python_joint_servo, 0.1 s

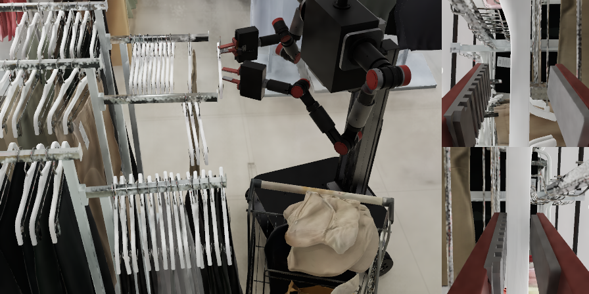R joints 105 -92 -120 -129 -33 60 -66, 478 -179 1190, 100 4 0, 0 -1 100, 13. L joints -94 -99 147 -121 23 43 74, 520 2 1192, 74 -67 0, 0 0 -100, 33. Torso joints 647. Base. Head 0 32. Camera 1114 1709 2384, -24 -72 -66, -95 32 0
right.servo_j([1.830, -1.613, -2.098, -2.245, -0.567, 1.041, -1.150])
right.gripper.move(0.013)
left.servo_j([-1.647, -1.722, 2.570, -2.115, 0.405, 0.748, 1.286])
left.gripper.move(0.033)
torso.move(0.647)
base.move(0.000, 0.000, 0.000)
head.move(0.000, 0.557)

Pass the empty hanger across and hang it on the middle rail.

right.gripper.move(0.000)
left.servo_j([-1.686, -1.729, 2.548, -2.071, 0.367, 0.734, 1.279])
left.gripper.move(0.000)
base.move(0.000, 0.000, -0.001)
head.move(0.000, 0.556)
